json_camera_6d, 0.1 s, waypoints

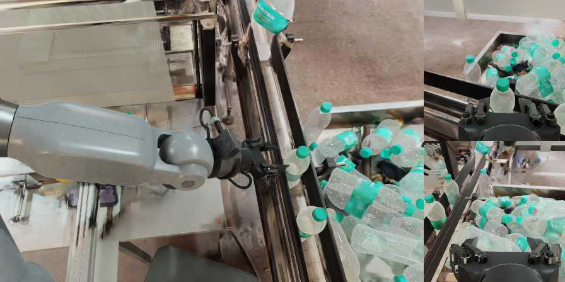R 534 279 505, -18 -40 90, 98 -18 11, 89. L 165 39 676, 75 -1 66, 40 80 -44, 53. Camera 984, 0 -48 -87
{"right": {"position": [0.534, 0.279, 0.505], "rotation": [-0.123, -0.900, -0.418, 0.977, -0.184, 0.110], "gripper": 0.089}, "left": {"position": [0.165, 0.039, 0.676], "rotation": [0.525, -0.596, -0.608, 0.398, 0.803, -0.443], "gripper": 0.053}}

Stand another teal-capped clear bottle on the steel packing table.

{"right": {"position": [0.534, 0.279, 0.505], "rotation": [-0.123, -0.900, -0.418, 0.977, -0.184, 0.110], "gripper": 0.089}, "left": {"position": [0.171, 0.036, 0.680], "rotation": [0.524, -0.598, -0.607, 0.402, 0.802, -0.443], "gripper": 0.054}}
